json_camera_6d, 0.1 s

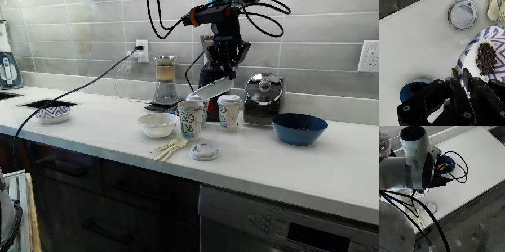R 114 -146 698, 15 91 38, -69 -18 70, 10. Camera 338, -1 -94 -35
{"arm": {"position": [0.114, -0.146, 0.698], "rotation": [-0.706, 0.366, -0.606, -0.692, -0.178, 0.699], "gripper": 0.010}}

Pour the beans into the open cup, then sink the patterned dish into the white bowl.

{"arm": {"position": [0.100, -0.162, 0.697], "rotation": [-0.700, 0.395, -0.595, -0.660, -0.042, 0.750], "gripper": 0.000}}
